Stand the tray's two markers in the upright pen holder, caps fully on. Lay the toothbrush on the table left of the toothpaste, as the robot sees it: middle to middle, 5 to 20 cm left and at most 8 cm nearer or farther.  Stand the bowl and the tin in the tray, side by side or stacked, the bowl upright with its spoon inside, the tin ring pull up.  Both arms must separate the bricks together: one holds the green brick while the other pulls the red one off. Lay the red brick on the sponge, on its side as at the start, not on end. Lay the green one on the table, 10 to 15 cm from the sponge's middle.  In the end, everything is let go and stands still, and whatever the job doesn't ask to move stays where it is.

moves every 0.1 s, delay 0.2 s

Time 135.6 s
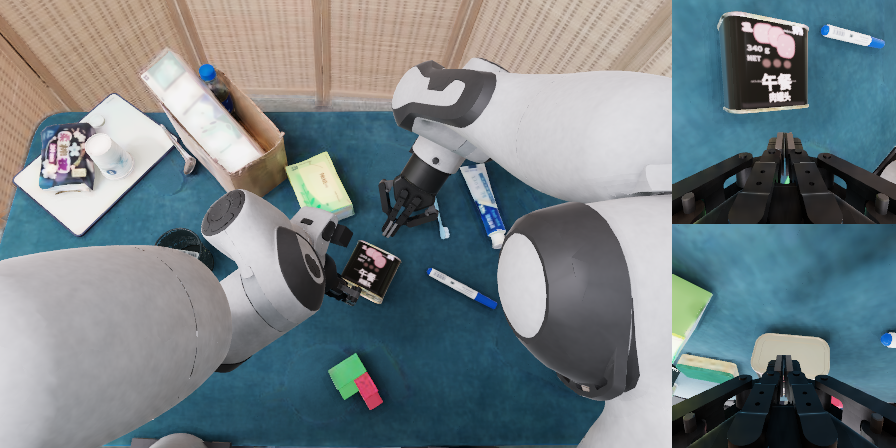C568 R525697322459573445587513452002e556569267 L508693288549586487577451459002e448548231

hold
hold
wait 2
R501508498 L501508500499500499498
R501516496 L502516500
R500523495 L502525501
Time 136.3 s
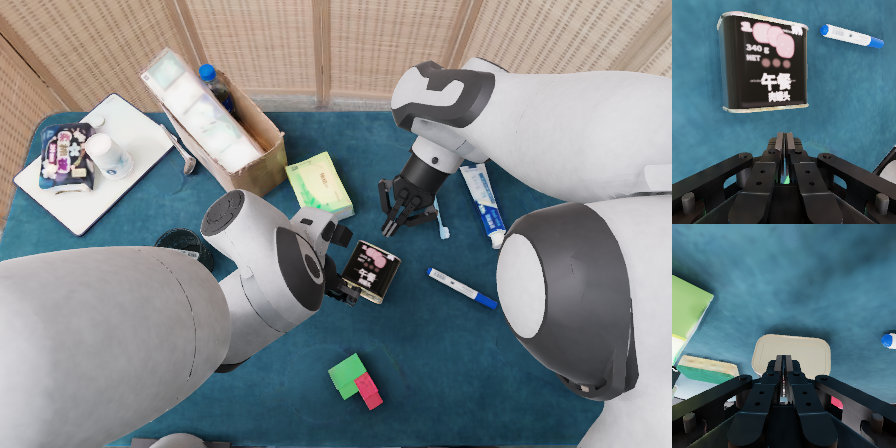C568 R525697322459573446587513452002e556570268 L508693288549586487577451459002e448548232

R499529496 L501534502
R497530496 L502536504
R495530496 L503536508
R493523495 L506528514
R492517494 L507521518
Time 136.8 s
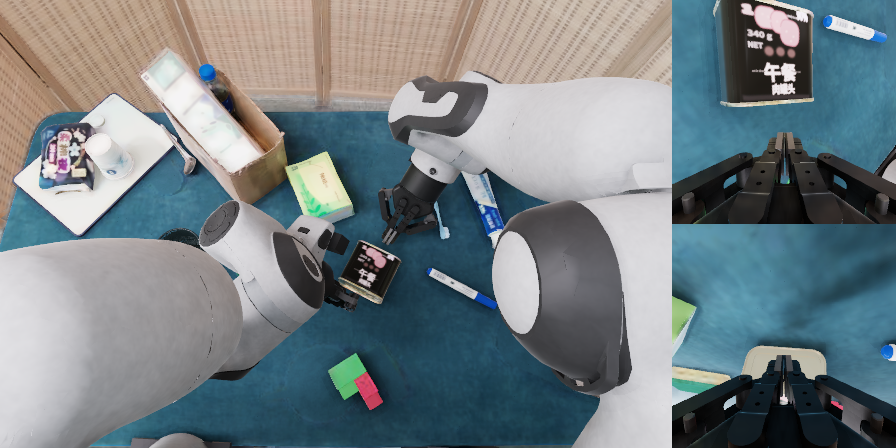C568 R526704319460574446587511451002e555571269 L507698285551585486575448459002e451550235

R490510493500499503499 L508515521
R489505492500500503499 L508511522
R489503491500500504499 L507509522
R488501490500500504499 L506509523501500503498
R489500490501500504499 L505508523500500504498
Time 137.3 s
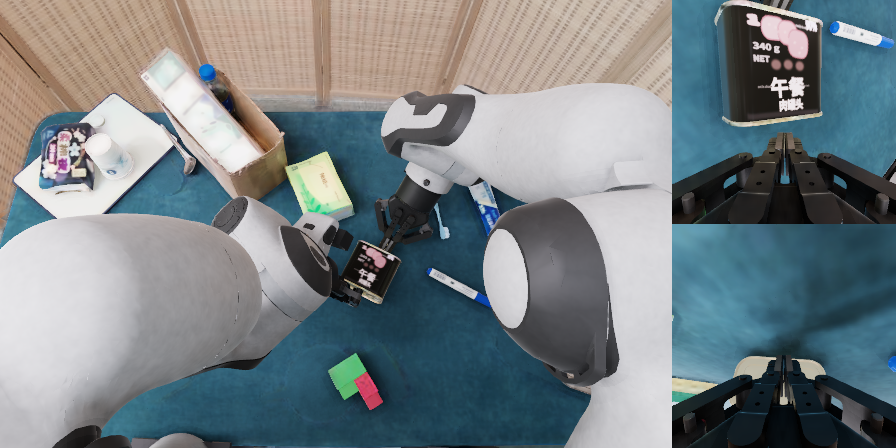C568 R525708316461574445587510452002e554572270 L510700289552584486575448459002e453552240

R488499490501500504499 L505508523499500504498
R489498490500500504499 L506504524499500504498
R489498491500500504499 L508500525
R489497492499500504499 L510496526
R490497493499500505499 L512492527
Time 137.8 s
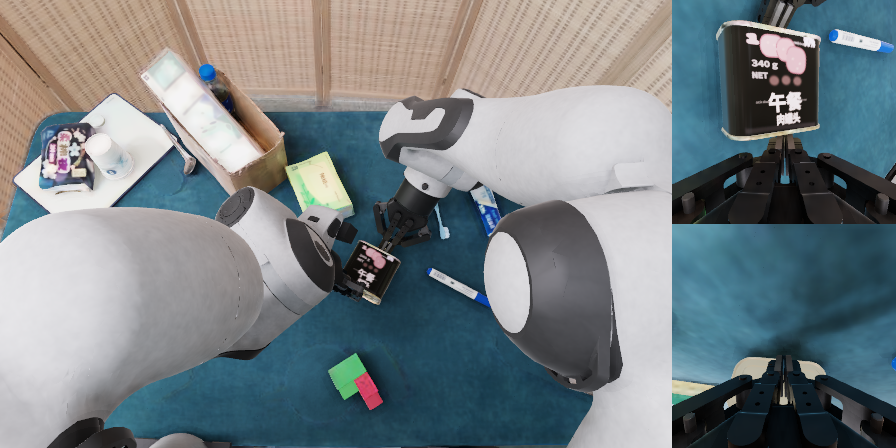C568 R524708316462575447587510451002e554571269 L510699291550585486575449458002e453552240

R490497495498499505499 L513488528
R491496496498499505499 L513485528
R490496495497499505499 L513486527
R490496496497499505499 L512485527502498500498
R490496497497499505499 L511486526502498500498
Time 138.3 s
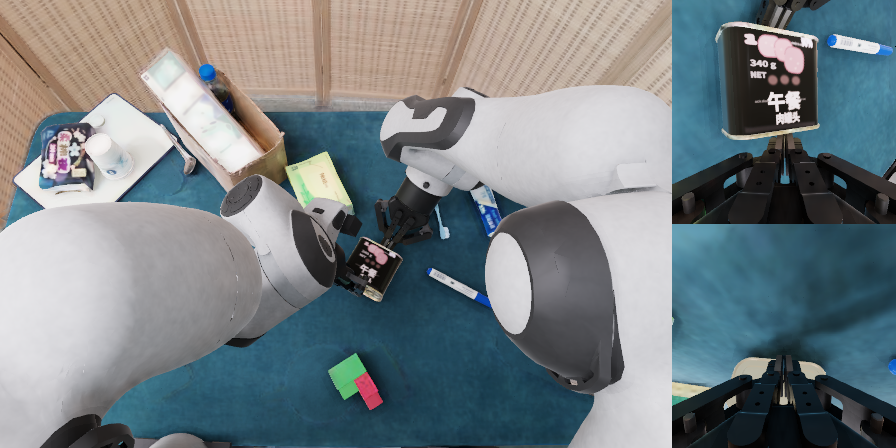C568 R525708317462576448587510451002e554571269 L511698293549586484576449459002e453552240

R490497498497498505499 L511486526502498500498
R490496497496498506499 L509489524
R490496498496498506499 L509490523
R491497498496498506499 L508490523
R490497498496498506499 L507492521
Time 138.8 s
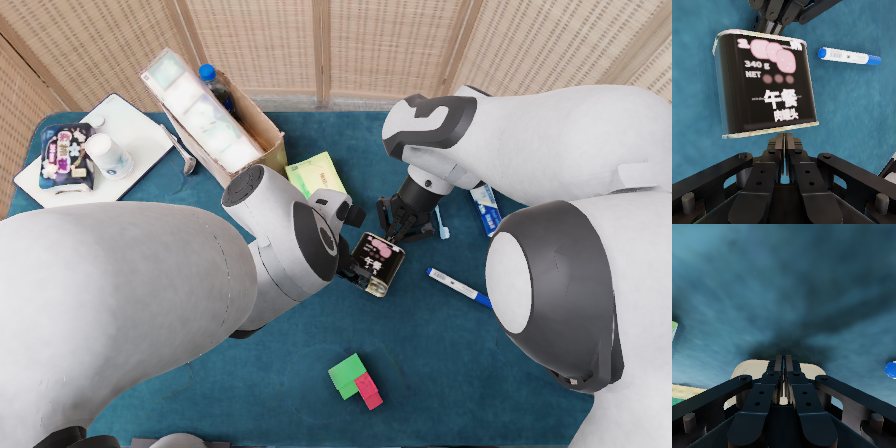C568 R526708318462577449586510450002e554571269 L513694296550585485575449458002e452551239

R490497498496498506499 L506494520
R489497497496498506499 L505496518
R489496497496498506499 L504498517
R489496497496498506499 L503499516
R489496497496498506499 L503499516
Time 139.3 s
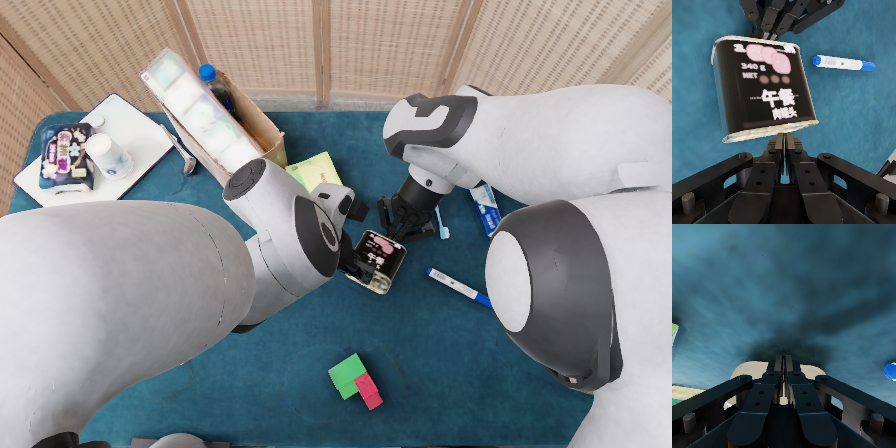C568 R526708318462577449586510450002e554571269 L514692297550585485575448458002e452551238

R489496497496498506499 L503499516
R489496497496498506499 L503499516
R489496497496498506499 L503499516
R491496499493495507499 L505495519
R492496500490492509499 L507492522
R493496502487489510499 L509489524
R495496503485487510499 L509489526
R496496505485487509499 L509490526
R497496506485487509499 L507493526
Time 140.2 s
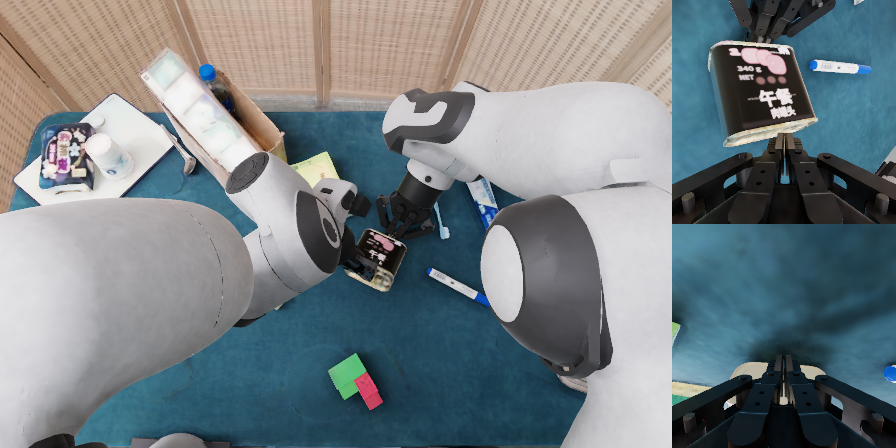C568 R526708319462574445588510454002e554574272 L516690299550585485575448458002e451551238

R497496505488490508499 L504497521
R499496506490492508499 L503499519
R500496506492493507499 L502501517499499503498
R502495506494494506499 L503502516499499503498
R503496508495495506499 L503503516499499503498
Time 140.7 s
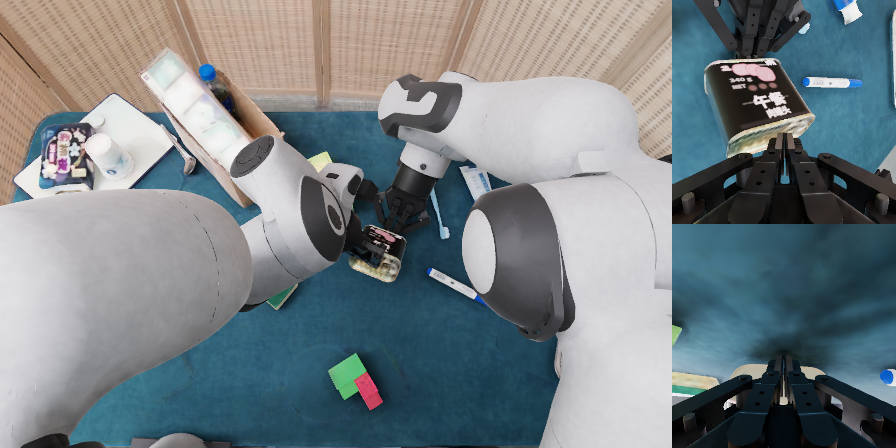C568 R525709321466566433592509462002e554583278 L518686304551585487575448458002e451551238

R504497509495496506499 L504503516
R504497507496497505499 L503505515
R503497505496497505499 L502506513499499503498
R502499504497497505499 L501508510498499503498
R502501504497497505499 L500510508498500503498
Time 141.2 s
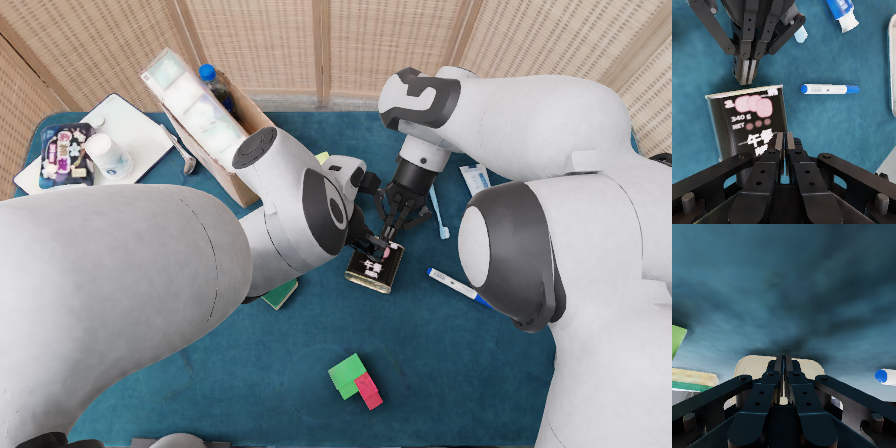C568 R526708322467564431593509463002e554585279 L519684306551585487575449458002e451551238

R502502504497497504499 L500510508498500503498
R502502504497498504499 L500510508498500503498
R502503505498498504499 L501509507
R502503505499499503499 L502508505
R501502505 L502505503
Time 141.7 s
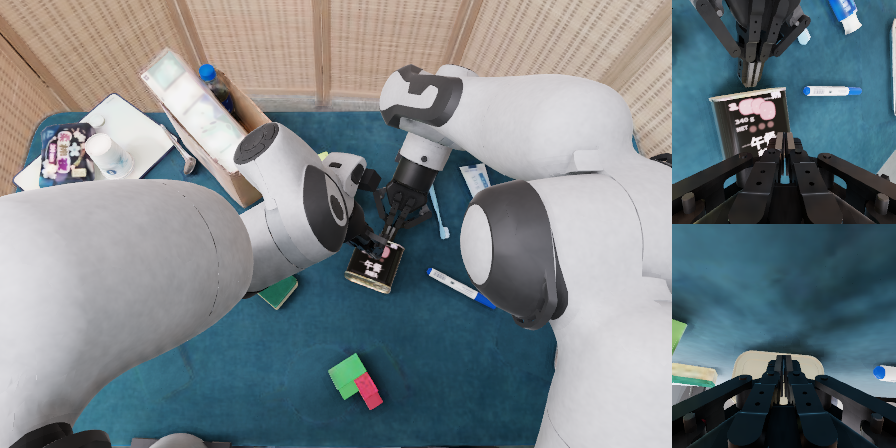C568 R526707322466562429593510465002e555586280 L518685307550586487576449459002e451551239

R500500503 L502502501
R498498501 L501498499
R498497499 L501497498
R499497498 L500496498
R500498498 L500496498
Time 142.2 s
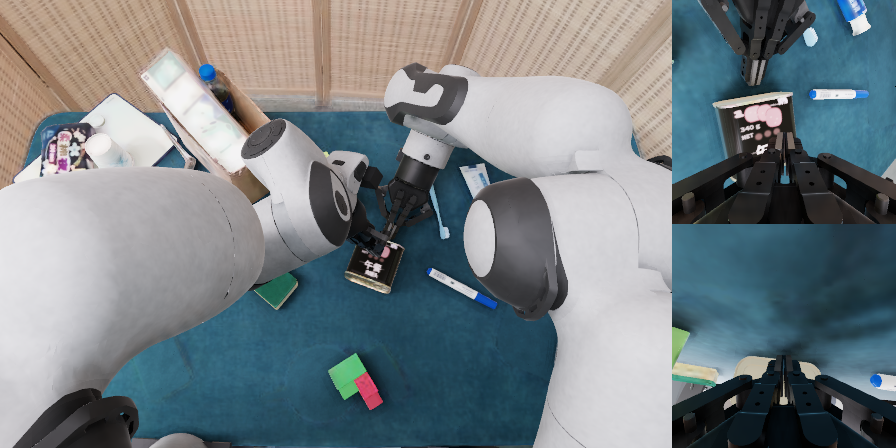C568 R526708324465560428593512465002e557590282 L519687309549586486576450459002e453553242

R501498498 L499496498
R501498498 L499496498
R501498498 L499496498
R501498498 L499497498
R501498498 L499497498
R501498498 L498498498
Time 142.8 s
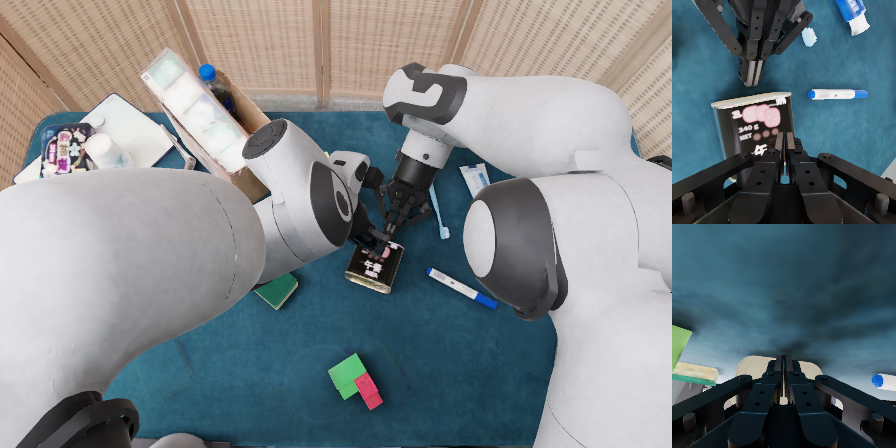C568 R526708324465560428593512465002e557590282 L519687309549586486576450459002e453553242

R501498498 L498499497
R500499498 L498500497
R500499497 L498501498
R500500497 L499501499
hold
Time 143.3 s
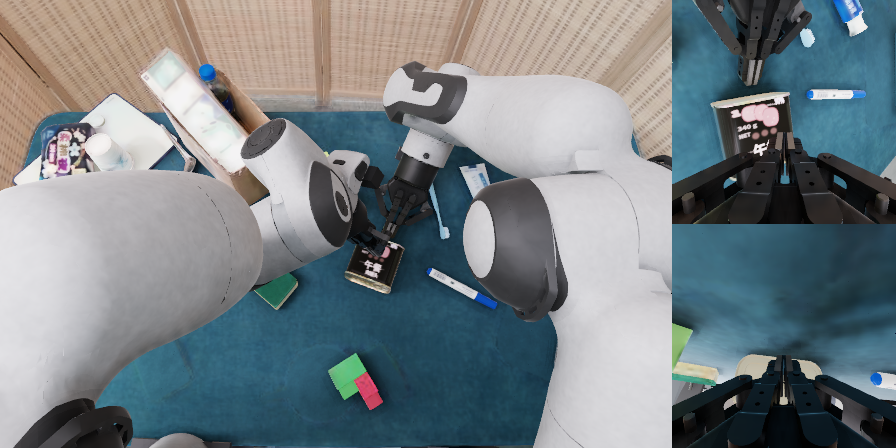C568 R526708324466560428593512466002e556589282 L519686309549586486576450459002e453552241

hold
hold
hold
R499501502
R498501502501494500499 L498501495500499500498
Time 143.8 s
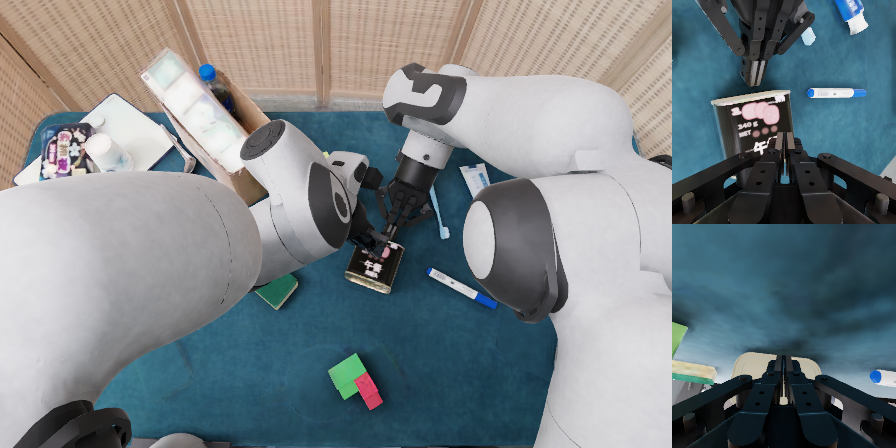C568 R527708323466560428593511466002e556589281 L519686308549586486576450459002e452552241

R497500502501488500499 L495502490500498500498
R495500502499483500499 L491503480500496500498
R492499504497480500499 L488503472501494500498
R492500506494484499499 L487502467502492499498
R494505508492488498499 L486502464503492499498
R497509509491494497499 L486507467503493499498
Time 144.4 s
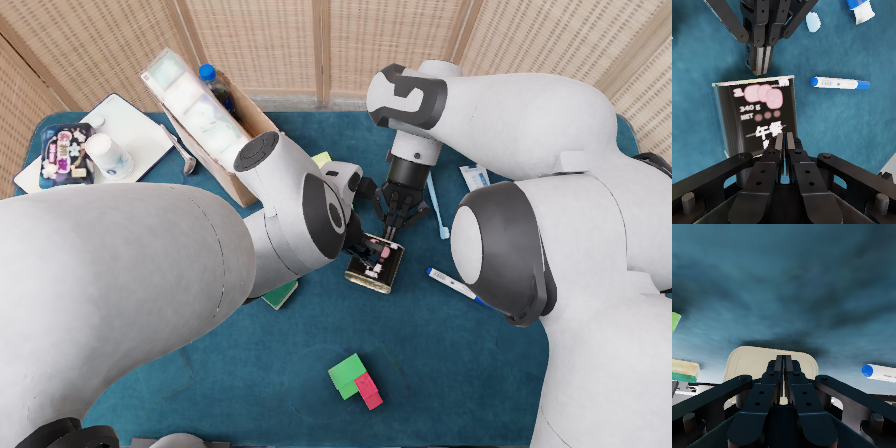C568 R526706321479561423597508479002e553589281 L516688303549586486578450462002e451551239

R500512509490500496499 L486513472503494499498
R501512508490502497499 L490520483503496499498
R502511508492503497499 L495527493503498500498
R501510508494502499499 L499531500503499500498
R500508508496501500499 L502536504
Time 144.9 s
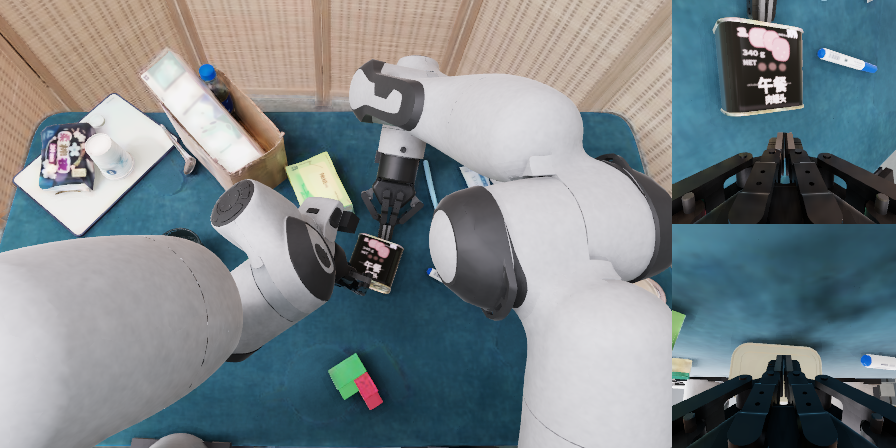C568 R525706321486554417599501484002e550596284 L511692291551585490580449469002e450549234

R499507507497501501499 L503539506
R499506506 L505539508
R498506504 L507533512
R498505503 L508526515
R498506502 L508519517
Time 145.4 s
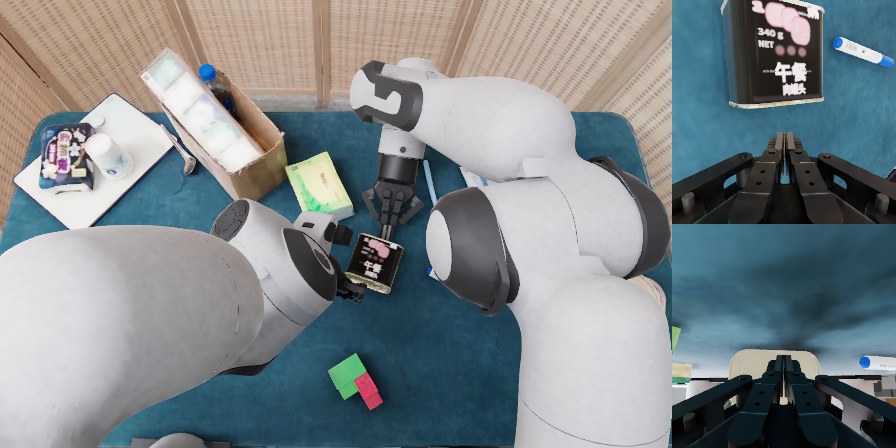C568 R525707322486553416599499483002e550598285 L510699290551585490580449468002e453551238

R497506500 L508514517
R496506499 L507511518
R496506497 L506509518
R494506494 L505508520
R493505491 L504507522
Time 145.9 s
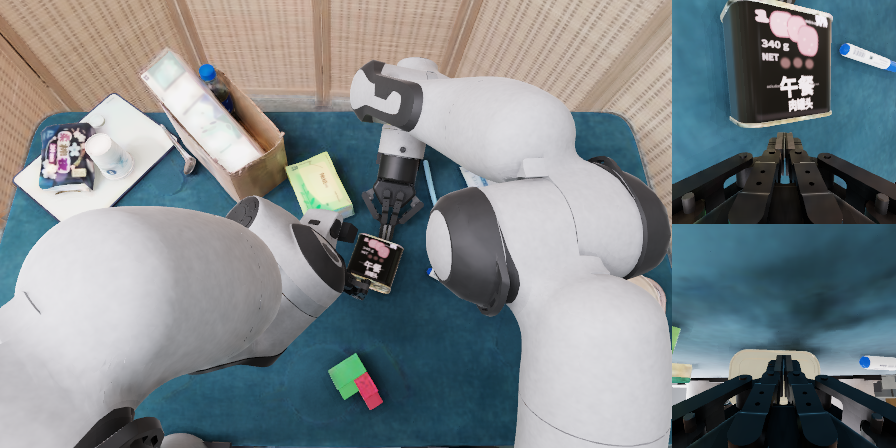C568 R525707322486553416599499483002e550598285 L513702293551585490580449468002e456553242

R491505489 L504507524
R490503488 L503506524
R490504487 L505501526
R489505485 L506495528
R489505485 L508490529
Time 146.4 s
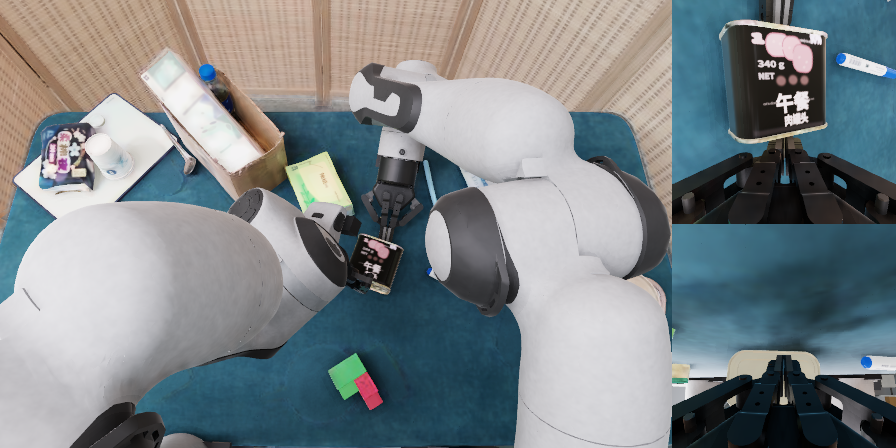C568 R525707321487553416599499484002e550598285 L513701295550586490580449467002e456554242

R489505485497501502499 L509485530502498499498
R489505485497500502499 L511481530503497498498
R489505485497500502499 L511476531503497498498
R489505485496500502499 L512473531504497497498
R489505486496500502499 L512472531504497497498
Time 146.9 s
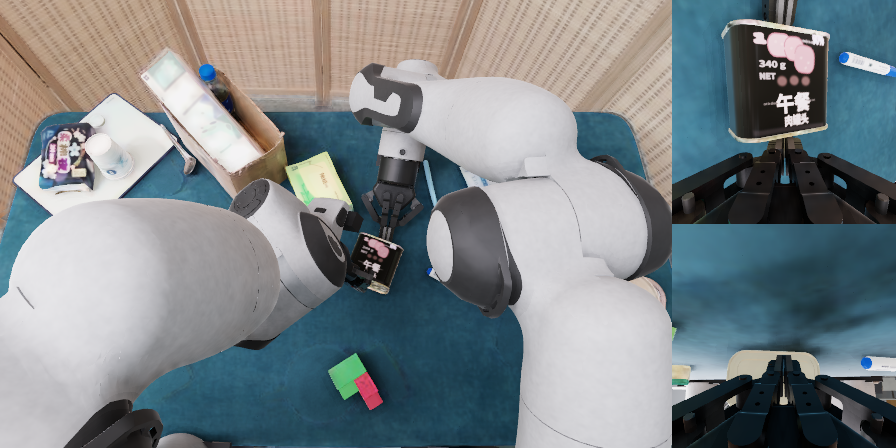C568 R525707321486554417599499483002e550597285 L513700296548587488581451468002e455553242

R490505486496500502499 L511473531504498497498
R490505486495500502499 L510475531504498498498
R490504485495500502499 L509480529504498498498
R490504486495500502499 L508484528504497498498
R491503487495500502499 L508488526503498498498
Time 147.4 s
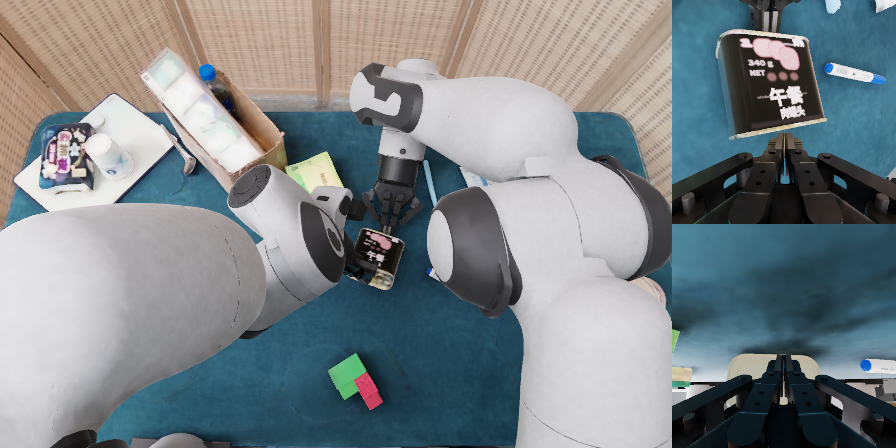C568 R525708322486555418599499483002e550597285 L515693298549587488581450468002e453552239

R491502487495500502499 L506492523502498499498
R491501489495500502499 L506493522
R492501491495500502499 L505494520
R492500491495500502499 L504496518
R492500491495500502499 L503498516
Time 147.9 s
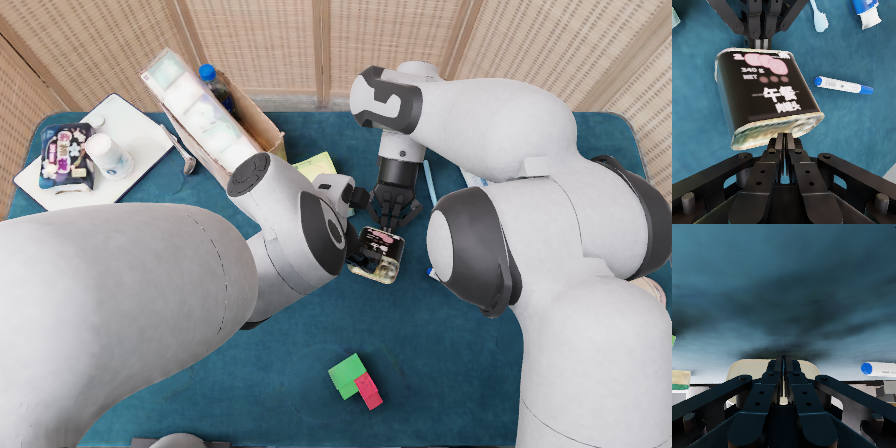C568 R525709321486555418598499483002e550597285 L516689302550586491580450468002e452551237

R492500491495500502499 L502500514
R492500491495500502499 L502501513
R492500491495500502499 L502502512
R492500491495500502499 L502502512
R492500491495500502499 L502502512
R492500491495500502499 L502502512
R492500492495500502499 L503500514
R492500492495500502499 L503499516
R492500493495500502499 L504498518
R493500494495500502499 L504497518
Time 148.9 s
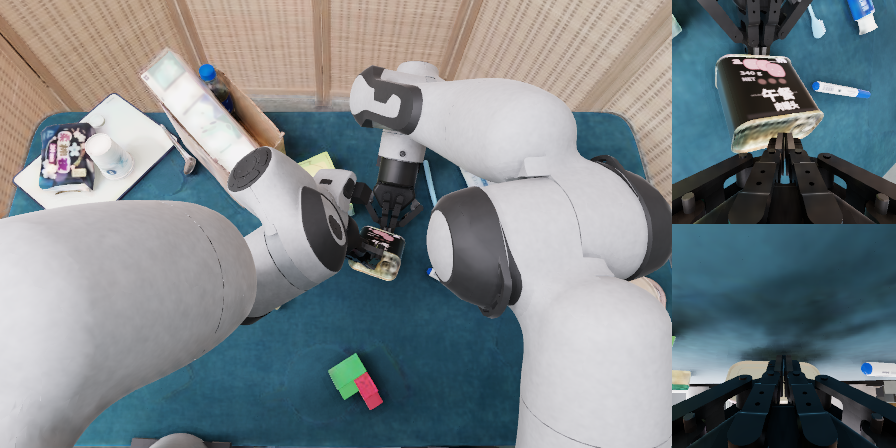C568 R525709321486555418598499483002e550597285 L517688303550586491580450468002e451551237

R493500494495500502499 L504498518
R493500495495500502499 L504499516
R493500495495500502499 L503501514
R493500495495500502499 L503502511
R493500495495500502499 L503503510
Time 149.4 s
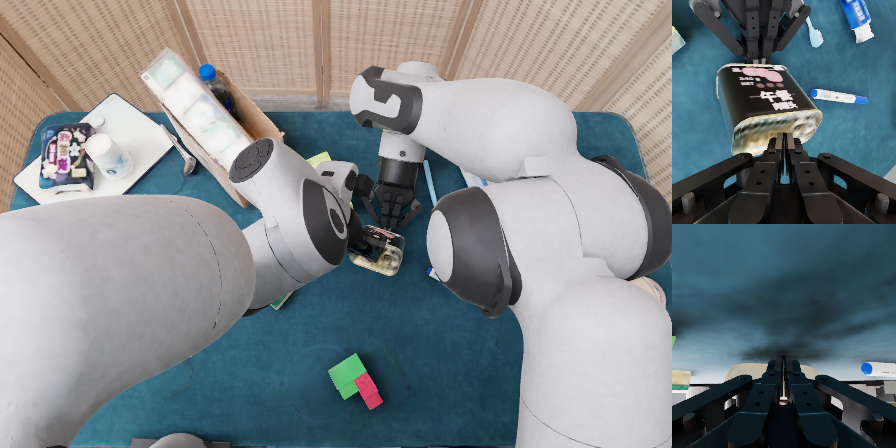C568 R525709321486555418598499483002e550597285 L517686306550586492581450468002e451551237

R493500495495500502499 L503504509
R494500496495500502499 L502504509
R494500497495500502499 L501505508
R494500497496500502499 L501506508
R495500497497500502499 L501506508
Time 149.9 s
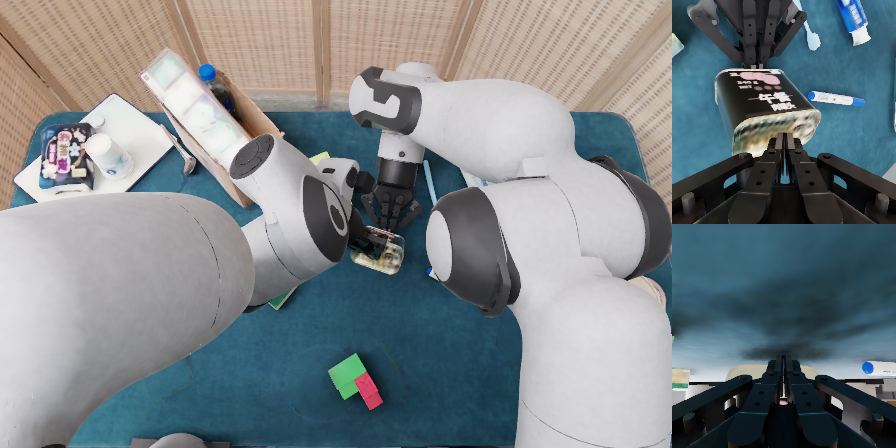C568 R525709321486554417599499483002e550598285 L518685307551586492580450468002e451551237

R495500497 L501506507
R495500497 L501506507
R495500497 L502506507
R495500499498501502514 L503507506
R496499500 L504508506
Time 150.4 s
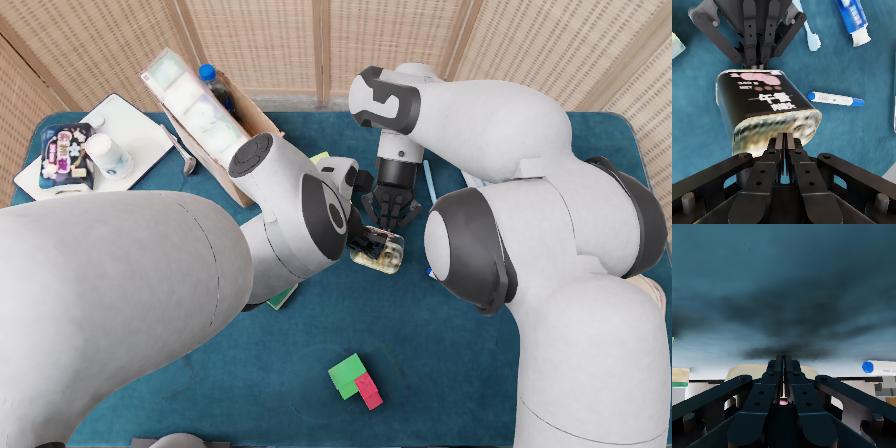C568 R525709321486553416599499483002e550599285 L518685307551586492580449468002e451551237

R497499501498501502510 L504509506
R495499503 L503511506
R496499505499501502505 L502513505
R497499506499501502508 L502514505
R497499507499501502516 L502515505
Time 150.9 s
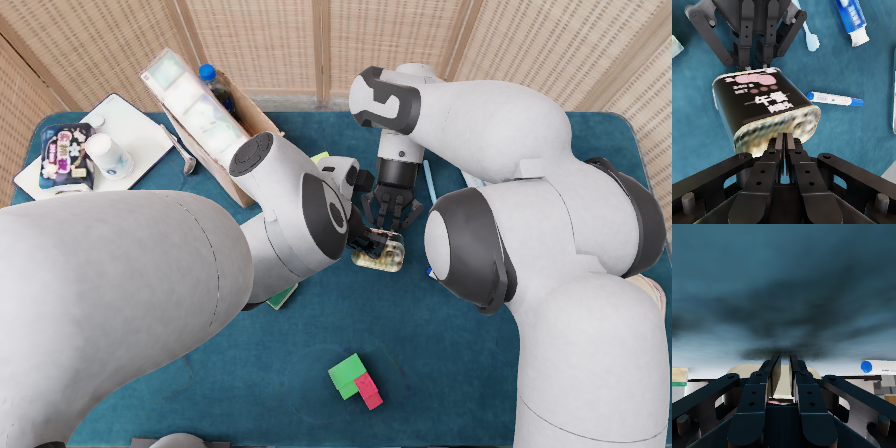C568 R525709321487552416599499484012e550599286 L518685307551586492580449468002e451551237

R495499509500501502508 L502516505
R496499510500501502516 L502517505
R494498511501502502508 L502518505
R494498511501502502516 L502518505
R500500500500500500508 L500500500500500500498
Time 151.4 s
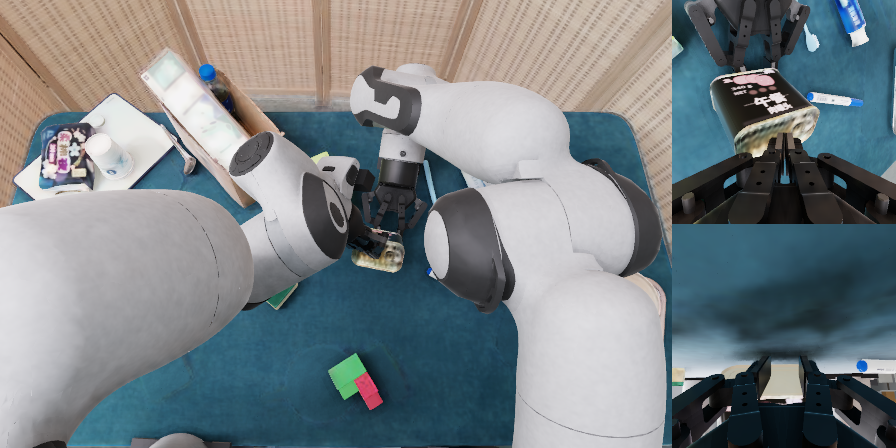C568 R526709321488550414599498485036e550601286 L518685307551586491580449468002e451551237

R500500500500500500507
hold
hold
R500500503
R500500506
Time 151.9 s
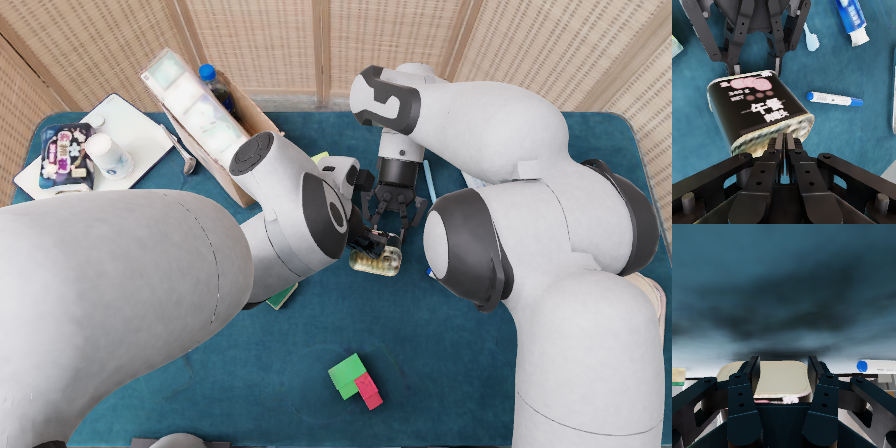C568 R526709321488550415599498485044e550602286 L518685307551586491580449468002e451551237

R501500510
R501500514 L500501500
R501500518 L500502502
R501499521 L501503503
R502500523 L501503506
R502501524 L502504509
R503501524 L503504512
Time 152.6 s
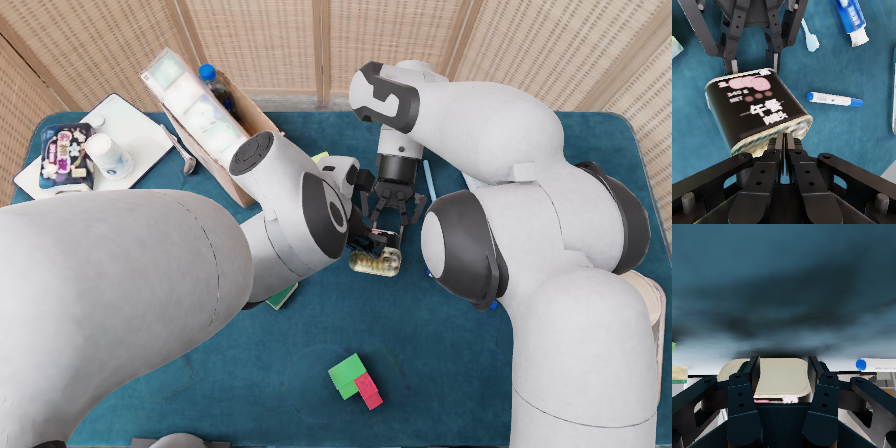C568 R526708323488549414599498485044e550605287 L518685307551586491580449468002e451551238

R503502524 L503505514
R504502524 L504506515
R504504524 L504506514
R505503523503501500500 L505506513
R505503521503501500500 L505506512
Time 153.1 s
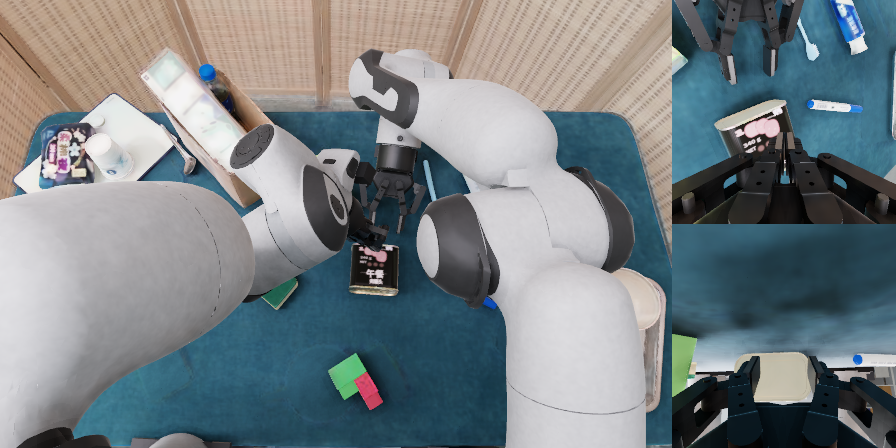C568 R525706328488548413599498486044e550610289 L518684311551586493580449468002e452551239

R505500520503501500500 L504504510
R505496519503501500500 L504503508
R505487519503501500500 L499492504
R505478518504501499500 L494482502499500501498
R505473516506504496508 L481477498500500503498
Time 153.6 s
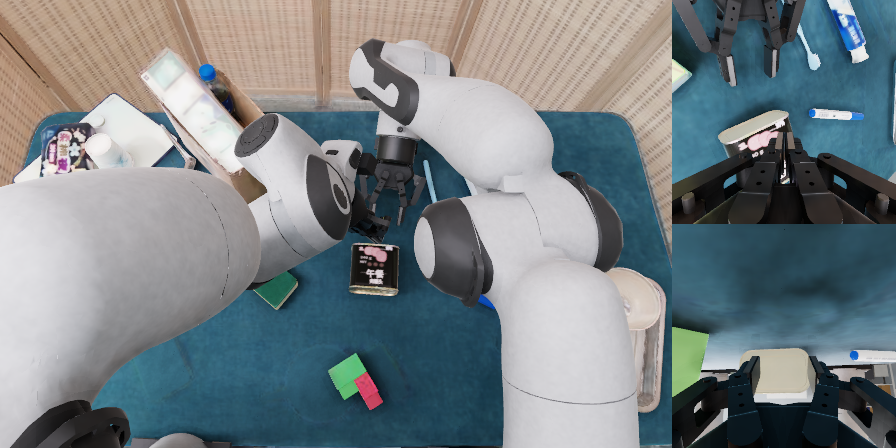C568 R525704331489548413599497486044e550613289 L519684315551586493580450468002e452552240

R505470513508506493508 L469472494501500505498
R505468510508507491508 L461472490502500505498
R505472504509508490510 L455473485502499505498
R504479501511509488510 L452474482502499506498
R504485497512510487509 L451476480502500506498
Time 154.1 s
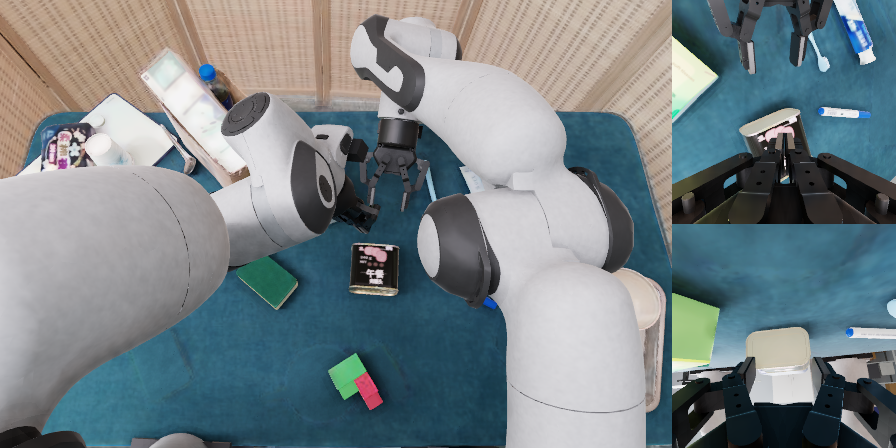C568 R525695335488552415598491481052e550608288 L511678317546589494583455467002e448550236

R505492496509507490500 L466481482501500504498
R505493494509507490510 L466482483500500504498
R504495495510508489509 L464482483500500505498
R504495496512510488508 L459481484500500506498
R504495497510508491500 L468484486501500504498
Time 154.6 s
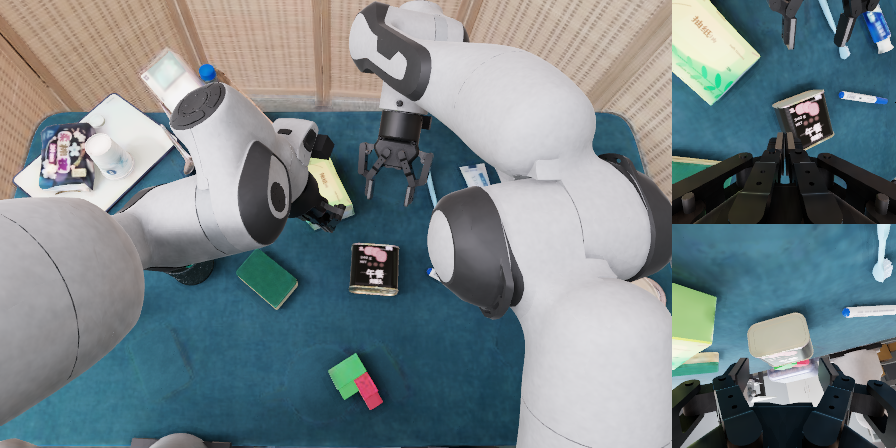C568 R524689334489559420594480472067e550595284 L496671314539592497586463466002e440546225

R504493497510508491507 L467482485501500504498
R504493497511509490507 L464482484500500505498
R503494498512511489506 L459480484500500506498
R504496498511508492500 L469484486500500504498
R503495497511509491505 L467483486500500504528
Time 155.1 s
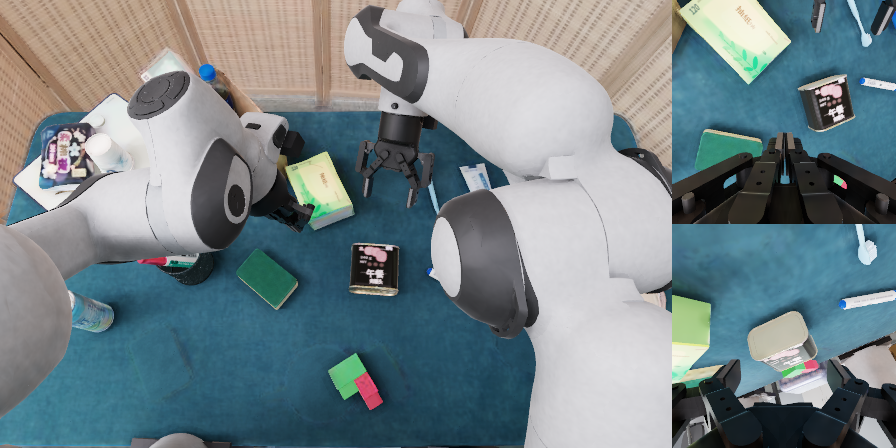C568 R524687332490567426587469460078e548585278 L481665312530595497589470466002e434545216

R503495497512511490505 L465483485500500505528
R503496497512512490505 L465483485500500505528
R503495496514514489500 L466483486500500504540
R503495495516516488500 L468484486500500504534
R503495494517519487500 L477488487500500503540
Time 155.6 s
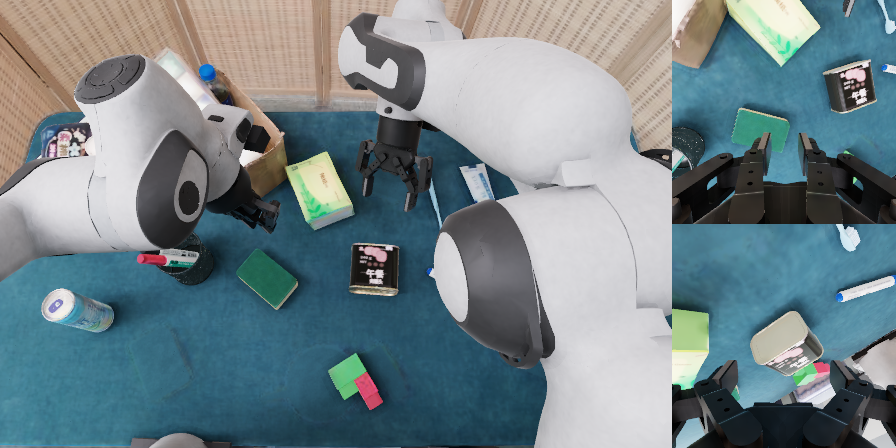C568 R523685330492574433577462448083e547576272 L468659310524597497591476466030e431545208

R502495492517520487500 L486492488500501502540
R502495491517521487500 L494496489500501501531
R502496491518521488500 L498498490500501500519
R503497491518521488500 L500499491500501500507
R504496491518521489500 L500499492
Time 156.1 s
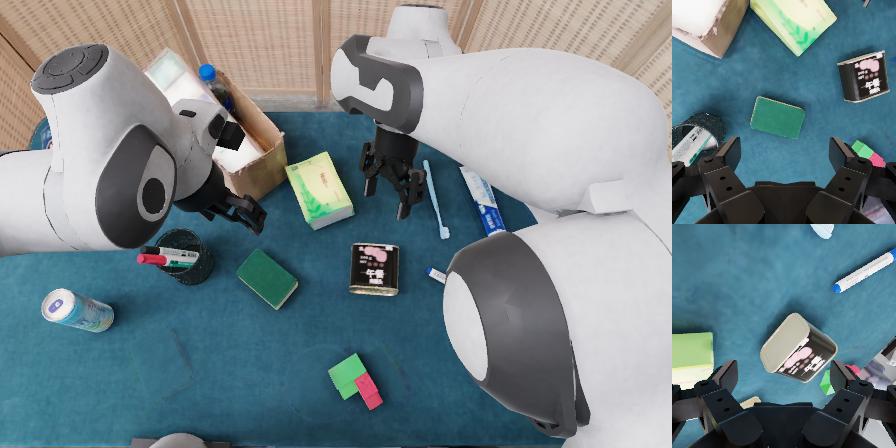C568 R522685328493584446558459429083e546567263 L462656309521598497592479466081e430546203

R504495491518521490500 L500499492
R505495492518521490500 L500499492
R506494493518521490500 L500499493
R507493493518521490500 L500498494
R507492494519521491500 L501498496
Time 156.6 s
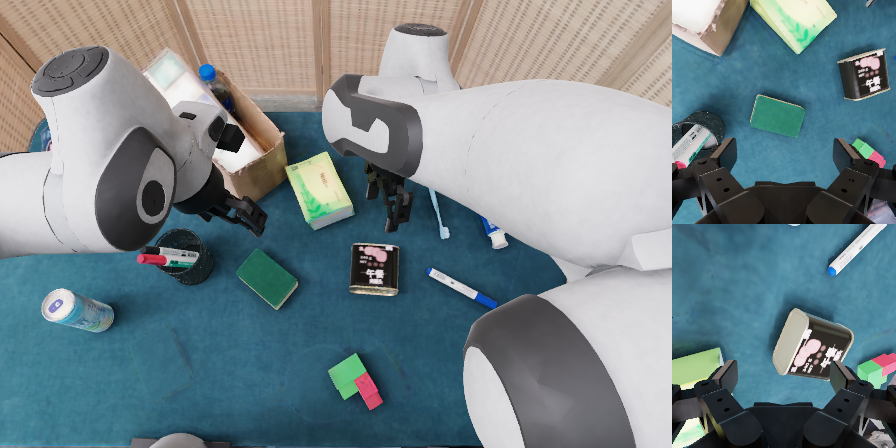C568 R520686325494592462530466411083e546559252 L462656308521598496592479466085e430546203

R507492494519521492500 L501499498
R507491493519521493500
R506490493519521494500
R506490494519521495500 L501501502
R505489494518520496500 L501501502
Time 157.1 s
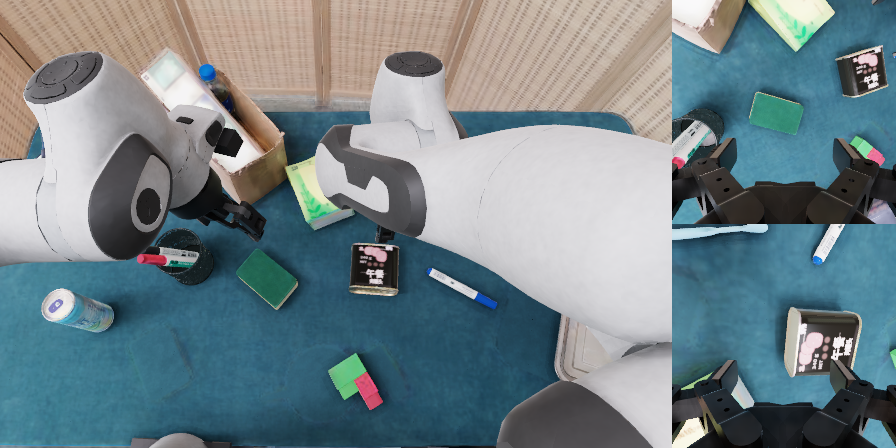C568 R520685322497598480500480402083e547553242 L462655306521598497592479466085e429546200

R505490496515515498500 L501501502
R505490498512510499500 L501501502
R506491502509505500500 L501501502
R507492504508503500500 L501501502
R506492506507501501500 L500501502
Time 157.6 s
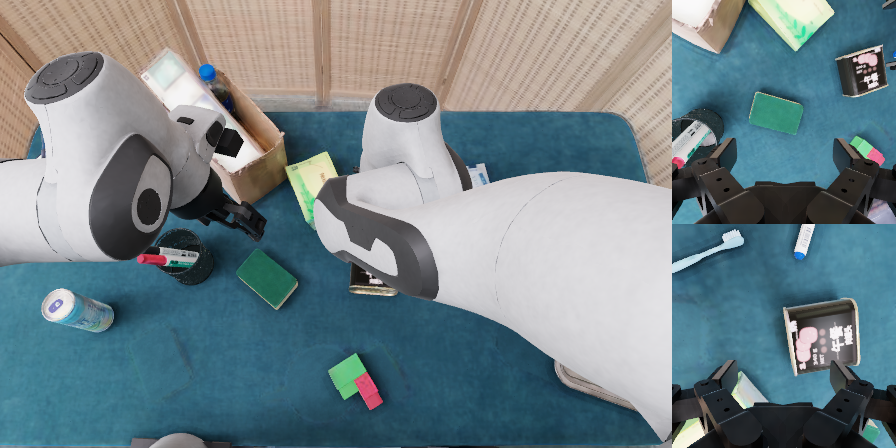C568 R519685319501600494478494403083e549550235 L462655306521598497592479466085e429546200

R506493506507500501500 L500501502
R505493506506500501500 L500501502
R504493503505500501500 L500501502
R503494501503500500500 L500501502
R501496500 L500501502
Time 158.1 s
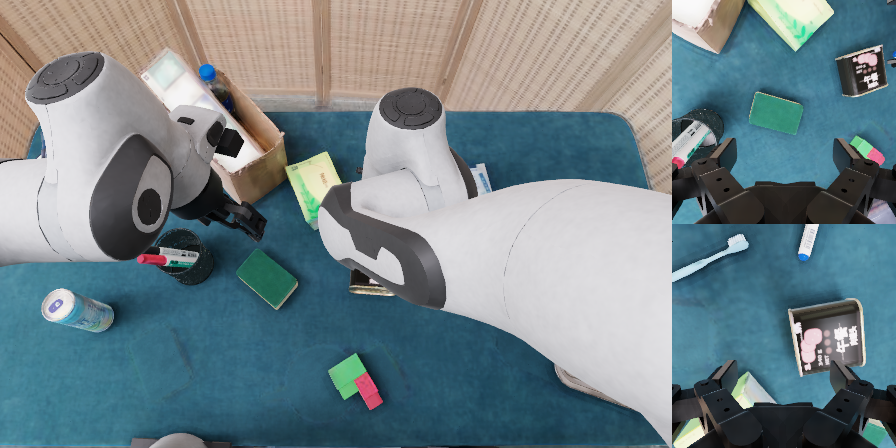C568 R521684320500600498477498403083e550549233 L462655306521598497592479466085e429546200

L500501502
L500501502
R500502501 L500501502
R500503502 L500500502
R500503502
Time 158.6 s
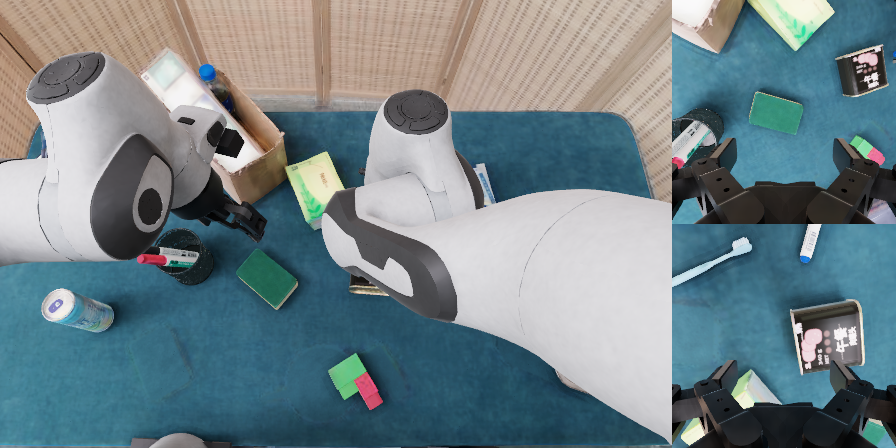C568 R521682320500600500478500403083e551548231 L462656306521598497592479466085e429546201

R500503502
R500503502
R500503502
R500503502
R500503502
R500503502
R500502502
R500501502
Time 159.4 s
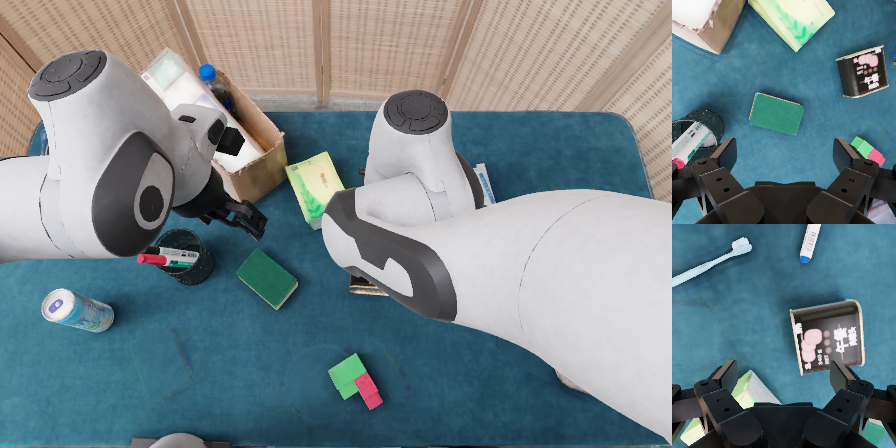C568 R521682320500600500477500403083e551548231 L462656307521598496592479466085e429546201

R500500503
R500499503
R500499503
R500499502
R500499502
hold
